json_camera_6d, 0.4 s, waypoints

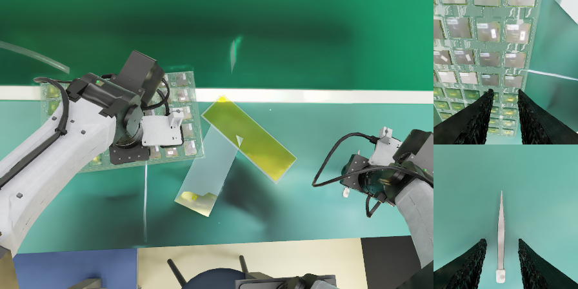R 308 67 756, 0 -1 100, 91 41 0, 44. L -164 -2 670, -9 20 98, 16 97 -18, 35. Camera 712, 12 -26 -96
{"right": {"position": [0.308, 0.067, 0.756], "rotation": [0.412, -0.911, -0.012, 0.911, 0.412, 0.003], "gripper": 0.044}, "left": {"position": [-0.164, -0.002, 0.670], "rotation": [0.983, -0.137, 0.120, 0.158, 0.970, -0.183], "gripper": 0.035}}

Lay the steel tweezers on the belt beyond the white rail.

{"right": {"position": [0.307, 0.069, 0.758], "rotation": [0.412, -0.911, -0.006, 0.911, 0.411, 0.010], "gripper": 0.045}, "left": {"position": [-0.179, -0.015, 0.633], "rotation": [0.983, -0.137, 0.120, 0.157, 0.972, -0.176], "gripper": 0.034}}
